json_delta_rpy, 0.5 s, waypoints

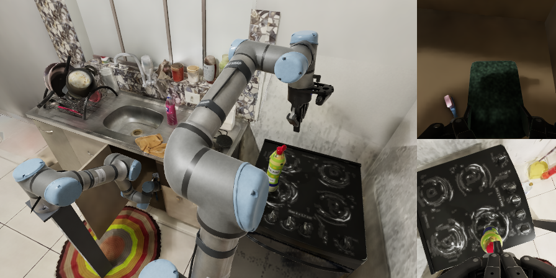R 615 -493 1086, -2 -18 -98, -100 10 1, 0. L 653 376 70, 58 25 -78, 39 -92 0, 66. Camera -116 -616 1628, 62 43 -66, 57 -82 0

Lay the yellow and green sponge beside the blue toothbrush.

{"right": {"position": {"x": -0.1, "y": -0.1, "z": 0.0}, "rotation": {"roll": 0.0, "pitch": 0.1, "yaw": 0.1}}, "left": {"position": {"x": 4.7, "y": -0.5, "z": -4.0}, "rotation": {"roll": -0.4, "pitch": 0.7, "yaw": -0.3}, "grip": 0.28}}
